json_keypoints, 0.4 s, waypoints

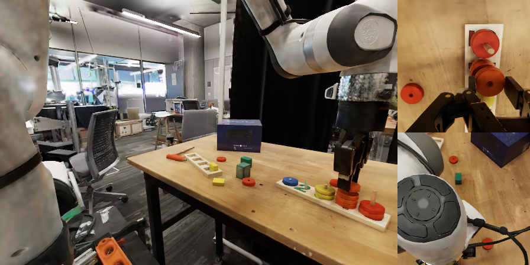R 530 -229 67, -1 1 -100, -100 8 1, 36. Camera 64 -299 254, 62 75 -21, 77 -64 -2
{"arm": {"points": [530.5, -230.1, 187.3, 557.5, -231.7, 67.0, 501.6, -227.2, 67.5]}}

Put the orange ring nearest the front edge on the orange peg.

{"arm": {"points": [530.5, -228.1, 183.2, 540.7, -229.1, 63.2, 520.4, -227.4, 63.2]}}
